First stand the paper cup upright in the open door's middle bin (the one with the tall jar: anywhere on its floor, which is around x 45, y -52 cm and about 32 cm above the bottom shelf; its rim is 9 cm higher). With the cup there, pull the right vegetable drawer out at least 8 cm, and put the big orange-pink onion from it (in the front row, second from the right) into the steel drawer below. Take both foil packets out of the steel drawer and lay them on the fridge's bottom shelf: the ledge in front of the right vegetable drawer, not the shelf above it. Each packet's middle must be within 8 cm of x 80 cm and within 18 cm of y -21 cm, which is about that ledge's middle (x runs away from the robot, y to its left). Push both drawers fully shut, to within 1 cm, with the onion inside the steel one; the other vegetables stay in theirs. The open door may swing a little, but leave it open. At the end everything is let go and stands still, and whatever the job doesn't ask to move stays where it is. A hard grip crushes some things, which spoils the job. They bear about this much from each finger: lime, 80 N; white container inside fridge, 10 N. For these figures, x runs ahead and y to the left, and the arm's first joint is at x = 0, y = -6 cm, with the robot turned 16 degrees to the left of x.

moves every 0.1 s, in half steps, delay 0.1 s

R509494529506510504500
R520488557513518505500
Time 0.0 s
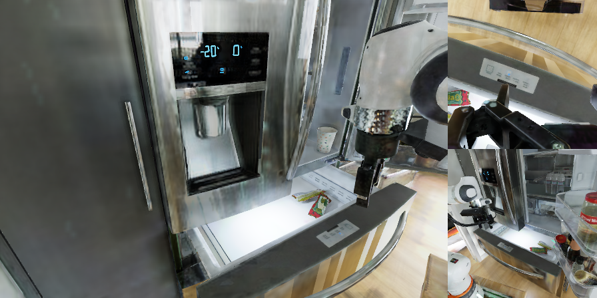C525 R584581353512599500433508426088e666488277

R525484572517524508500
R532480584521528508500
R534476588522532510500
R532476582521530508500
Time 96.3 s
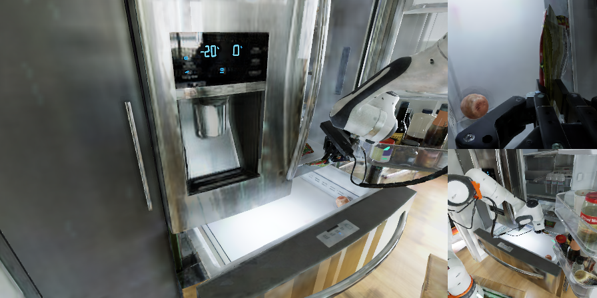C525 R608611455476590536472458586015e633493335

R505408557501494497490
R497434574500494496490
R493460576500494496490
R489484586499494494490
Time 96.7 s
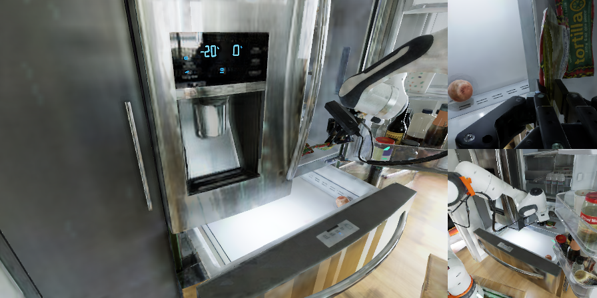C525 R610594461474589537469456585015e636490331

R487498601499496494490
R489506613501496493490
R492512592499496494490
R492514596499496494490
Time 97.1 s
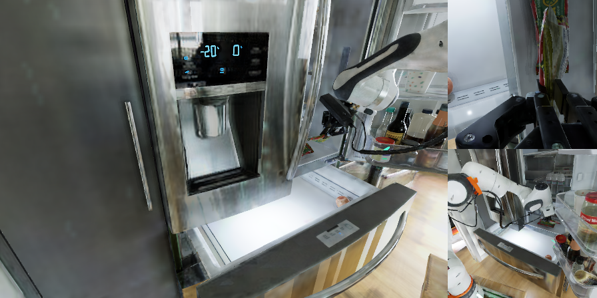C525 R608591472474589538467455583015e634494337

R489512600499496494490
R487508610502496495490
R488510594500496496490
R488514598500496496490
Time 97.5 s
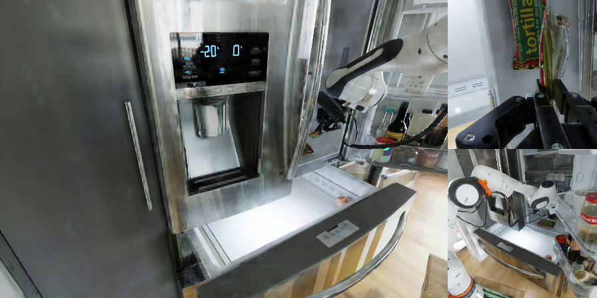C525 R607590484475589539466454582015e631499346

R486516603500496496490
R484516609500496496490
R483536610500496496490
R482556608500496496490
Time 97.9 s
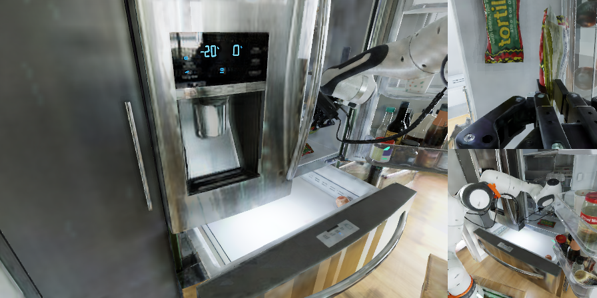C525 R606590495475589539464454581015e629507354

R484582589
R486596570
R488588550
R489576538
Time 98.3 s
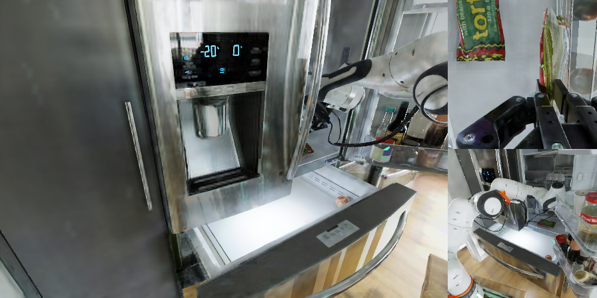C525 R604599505476589539462455581015e628518363

R491560533
R492550530
R493544528
R494538525
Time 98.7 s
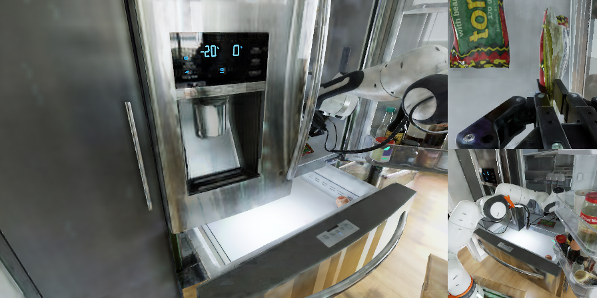C525 R603608507477590538461456581015e627524367

R495532522
R494530520
R496530520
R495532518
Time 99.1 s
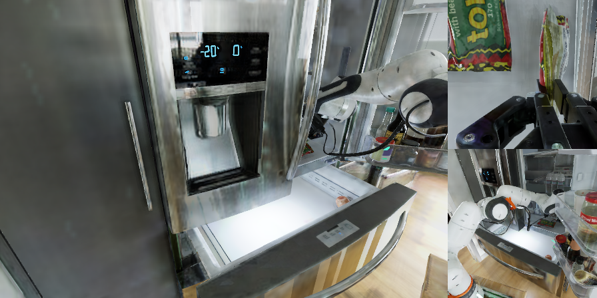C525 R603611508477590538461456581015e627526368

R495534518
R495528518
R496528515
R496526515
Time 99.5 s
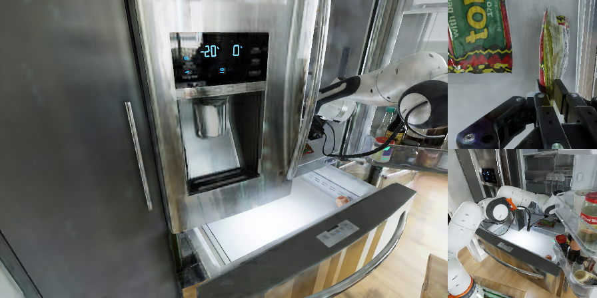C525 R603612508477590538461456581015e627527369

R496526515
R495526513
R495526513
R497526512
R499526507
R500526504
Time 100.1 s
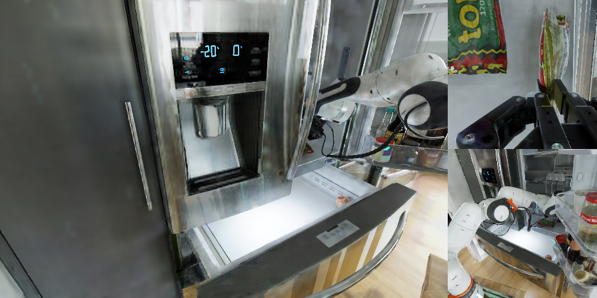C525 R602612509476589539462454580015e628527369

R499526503
R499524503
R500524500
R500514500
R500502500
R500502500499500498538
R500504500499498498538
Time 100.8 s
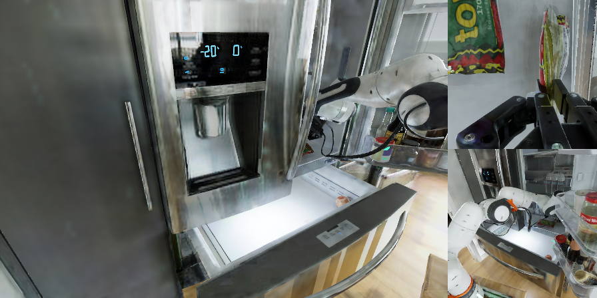C525 R602612510476589539462454580015e628528369

R500504500499500498537
R500502500499500498528
R500498500500498500518
R498496501500498500509
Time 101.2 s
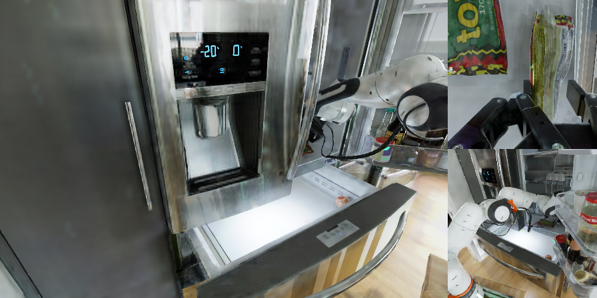C525 R602613510476589539462454581049e628528370

R498496501
R500496500
hold
hold
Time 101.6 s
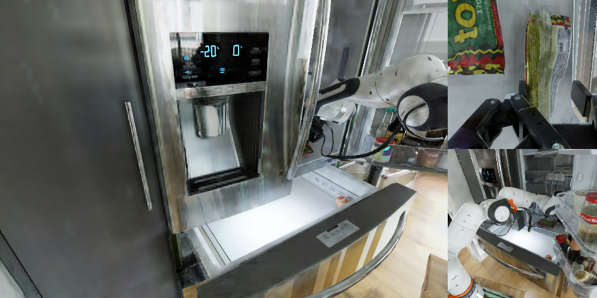C525 R602612510476589539462454580053e628528370

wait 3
R509466482
R518432467
R525406444
R530394422497498497500
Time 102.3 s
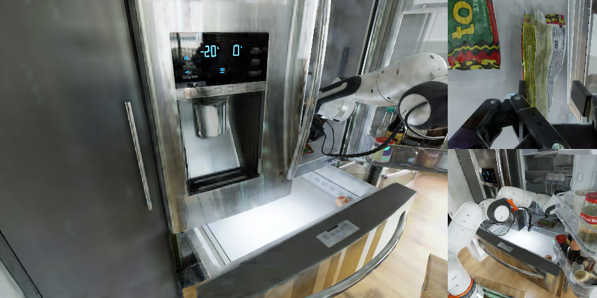C525 R603609510476588540462453580053e628526368

R525422393493498494500
R518454373490496493500
R510484365490496493500
R506504361490494492500
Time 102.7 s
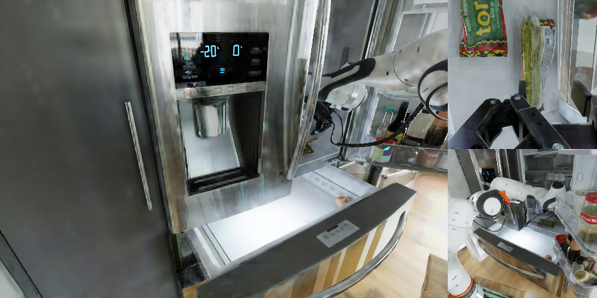C525 R605597502476589539461454580053e630514361

R508510362491496491500
R510510365494496492500
R512504393498498492500
R514502392499496494500
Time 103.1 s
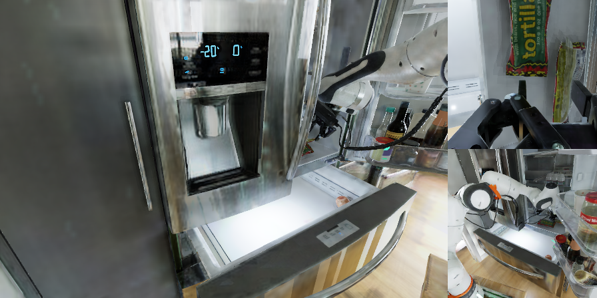C525 R604598486477592533457460581053e630505352

R517504390498496492500
R518506381497496493500
R516502402499498494500
R520502400499498494500
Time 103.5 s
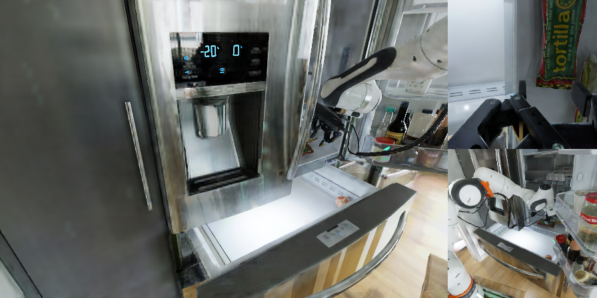C525 R604600474479593529453464581053e631499345

R524504396499498494500
R529510387498496492500
R524506409
R528506408500498496500
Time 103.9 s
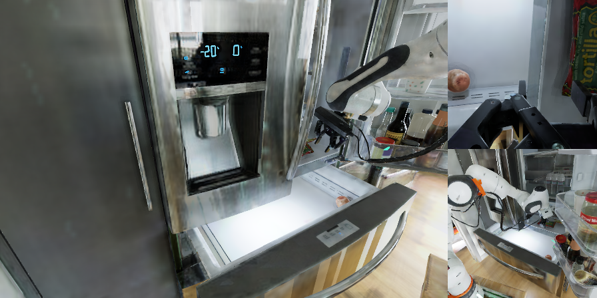C525 R606602462481595526450468580053e632494338

R530508404498498496500
R537512395497496495500
R531508415
R535508413500496496500
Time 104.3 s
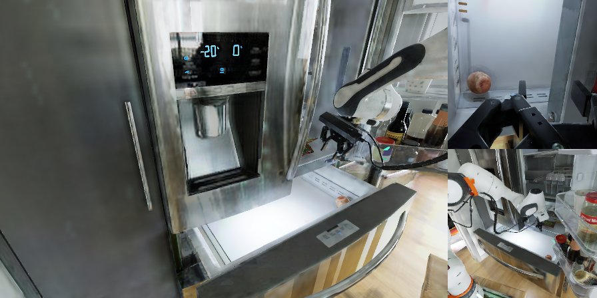C525 R609604452483596523447472580053e635491332

R539510409499496494500
R547516401497494495500
R537510419
R538510416500496496500
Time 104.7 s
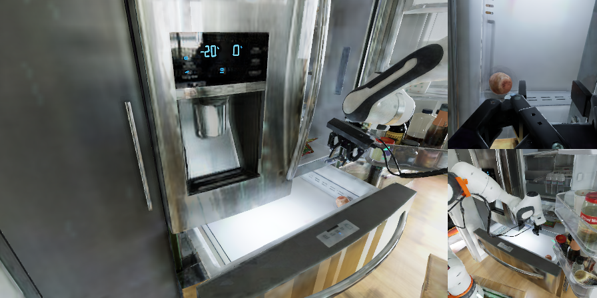C525 R614607441486597519444476580053e638488327

R541512413500494496500
R546516404499494494500
R537512419
R539512418501496497460
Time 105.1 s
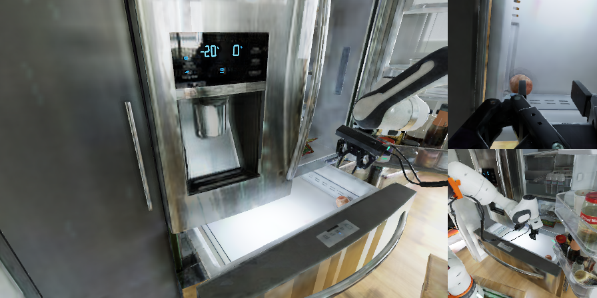C525 R619610431488598515441481578053e641486321

R542512414499496498460
R548516405498494496460
R541510422501494497461
R539510418501494497471
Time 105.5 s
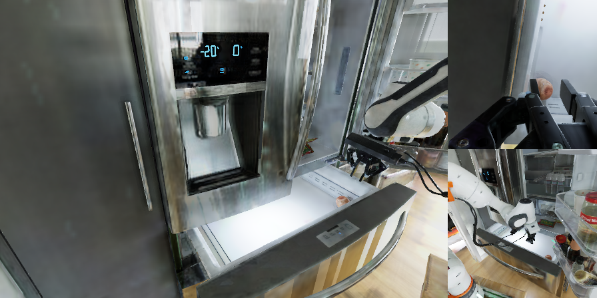C525 R625614421491599512438485577025e644485316

R539512413501494497481
R544516405498494496491
R534512422
R535512420501494497500
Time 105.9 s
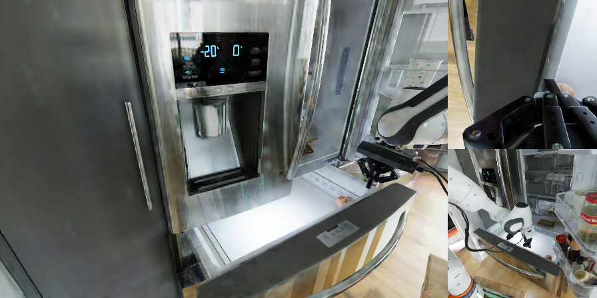C525 R630617410494599508436490576001e647483311

R536514417501494497500
R540518406498492496500
R531512424
R527520426
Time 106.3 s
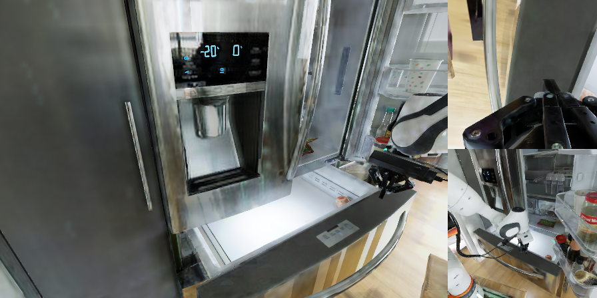C525 R636620400497600505433494574001e649483305

R526530424503496501500
R531542419502494499500
R529558425
R524570434505498502500
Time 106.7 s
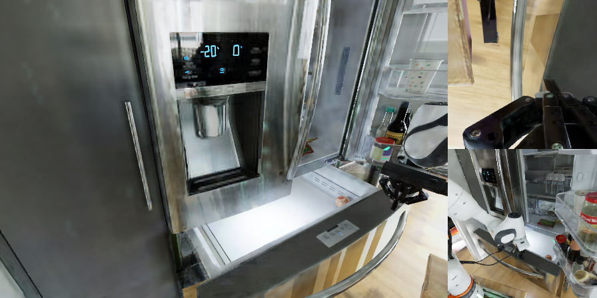C525 R641625391498600502432497573001e650483302

R517564450506498504500
R508562474
R498560496
R488542517
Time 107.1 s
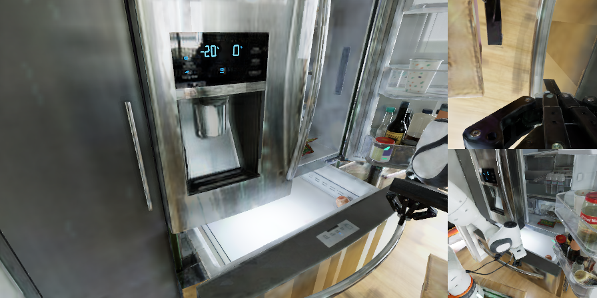C525 R644633384498600503431496572001e650483305

R480530529
R475516545
R472508555
R466504569
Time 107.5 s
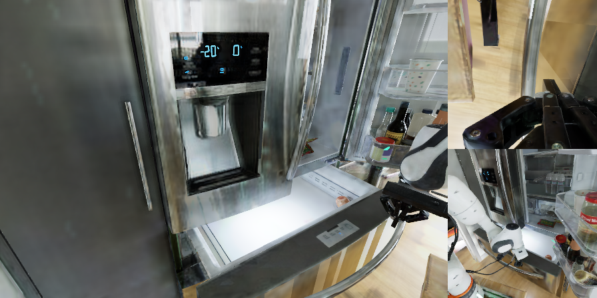C525 R641638388497600503431496572001e646484314

R456504582
R447500595
R441498605
R440498607
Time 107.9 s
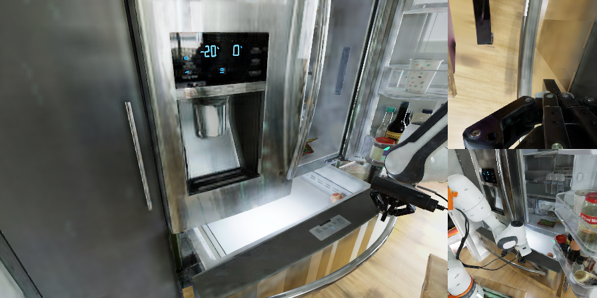C525 R637638396497600503431496572001e643486320

R441498605
R441498605
R441498605
R442498602
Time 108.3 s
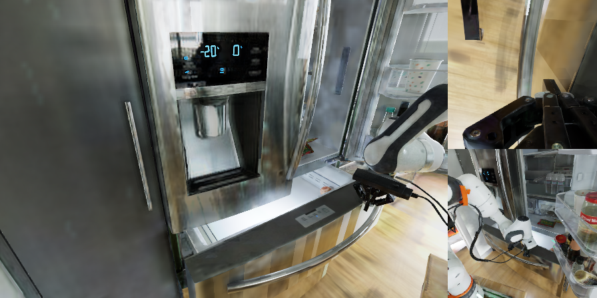C525 R630638409497600503429496571001e638489329

R441498605503506501500
R441498605503508501500
R442498602503508501500e452538553
R444498599503508501500e454538548
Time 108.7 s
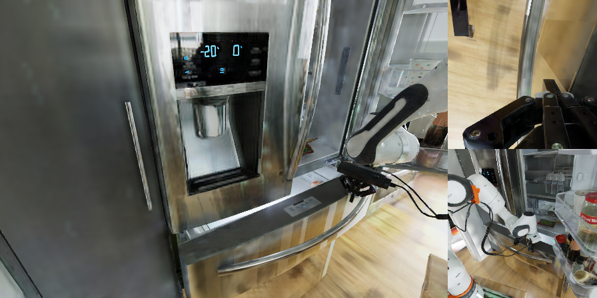C525 R623638422497600503429496570001e634493336

R448498588504506500500
R456498576504506500500
R463498563503506501500
R470498549503508501500
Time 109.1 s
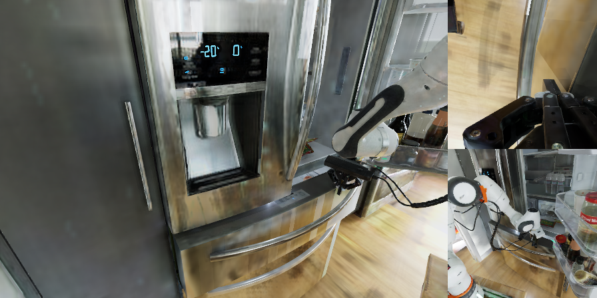C525 R617638433497600504429495570001e629497342

R480498533501508502500
R482498528501508502500
R485498525500508500500
R485498525502506499500
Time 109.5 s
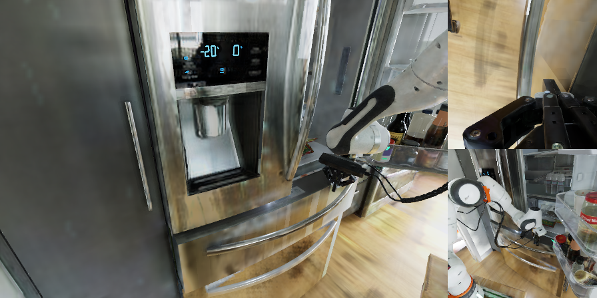C525 R615638437497600504429495570001e628499344

R483498525503506501500
R484498527503506501500
R482498528503508501500
R485498525503508501500
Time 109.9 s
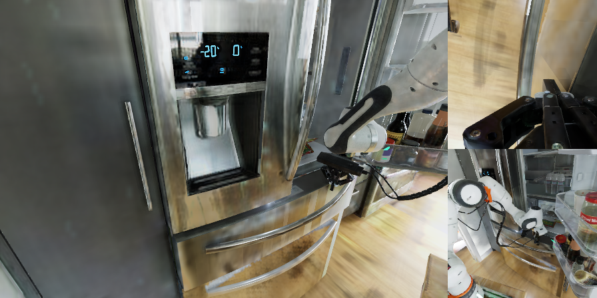C525 R614638439497600503429496570001e627500346

R487498519503508501500
R490498516503508501500
R491498513503508501500
R492498510503506501500
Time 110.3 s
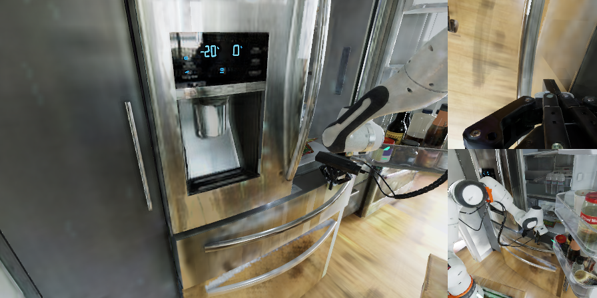C525 R613638441497600503429496570001e626501347

R492498510503506501500
R491498509503506501500
R493498508
R494498505
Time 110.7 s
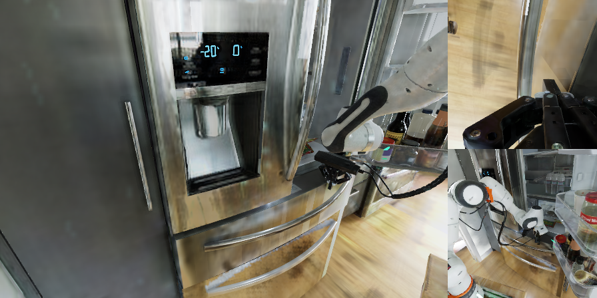C525 R612638441497600503431495572001e626501347

R497498503
hold
hold
hold
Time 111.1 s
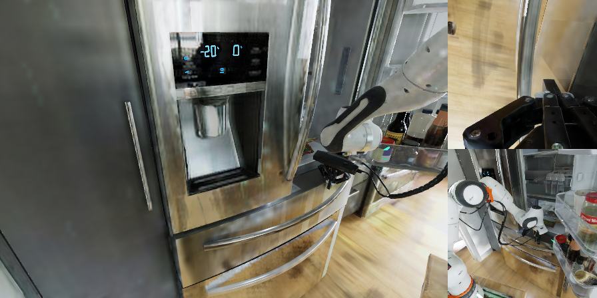C525 R612638442497600504431495573001e626501346

R509462482
R520428467
R532398441502500499540
R544378415500498500540
R553374391498498501540
R547410397496498500540
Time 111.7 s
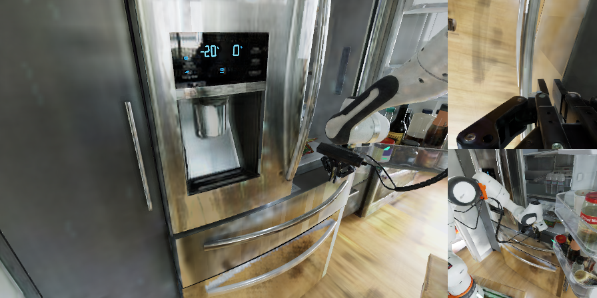C525 R614627440497600506432494573018e629496340

R550418389496498500540
R538452407496498500540
R530474427495498498540
R520490444495498498537
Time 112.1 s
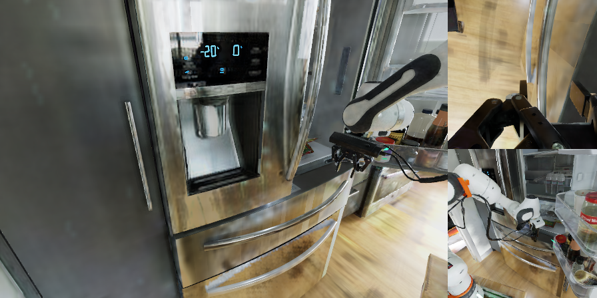C525 R618615432496600507432492573056e636489328

R517500455495496498528
R517504461496496495518
R516504464496496495509
R514500469
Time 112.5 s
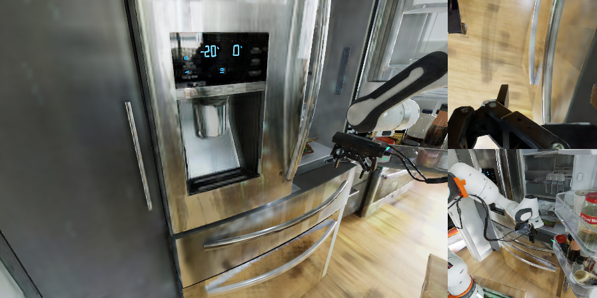C525 R619615429497600506432494573088e638488325

R510496478
R506494489
R503494497
hold
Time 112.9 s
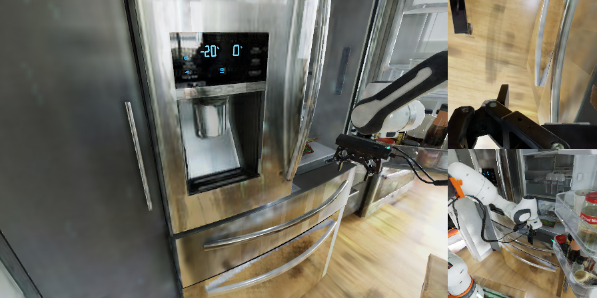C525 R621614425497600504431495572088e639487323

hold
R500504504
R500504504
R500504504
R500504504
R500504504
R500504504
R500504504
R500504504
R500502504
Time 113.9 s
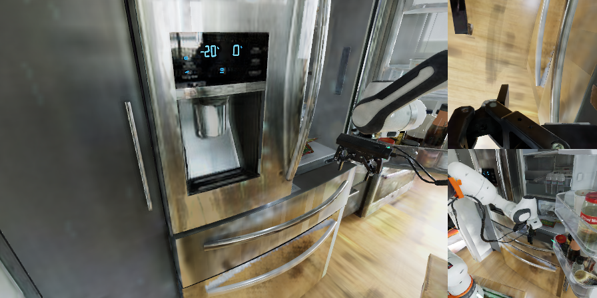C525 R621614425497600504431495572088e639486323

R500500504
R498498505
R498498505
R500498504
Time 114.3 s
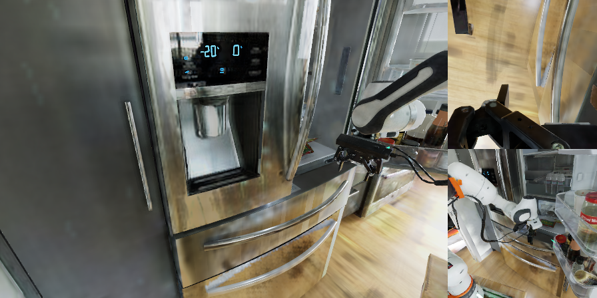C525 R621614425498600504431495572088e639487323

hold
hold
hold
hold
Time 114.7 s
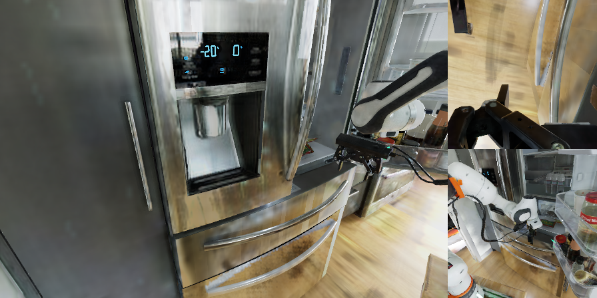C525 R621614425498600504431495572088e639487323

hold
hold
hold
hold
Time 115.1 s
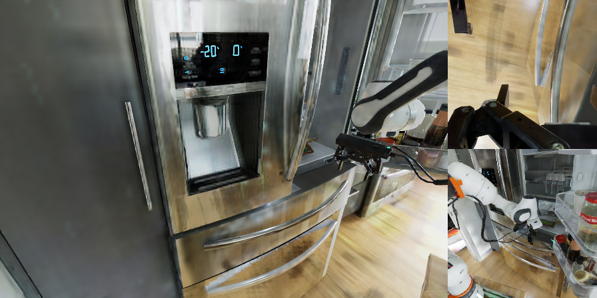C525 R621614425498600504431495572088e639487323

hold
hold
hold
hold
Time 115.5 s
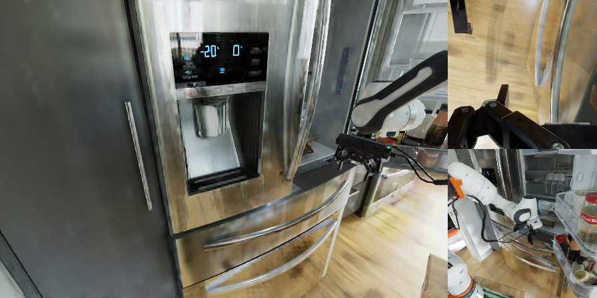C525 R621614425498600504431495572088e639487323

hold
hold
hold
hold
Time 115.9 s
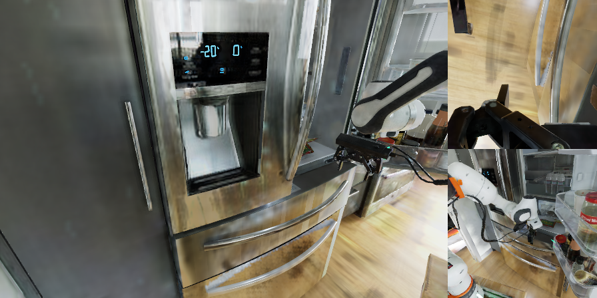C525 R621614425498600504431495572088e639487323

done
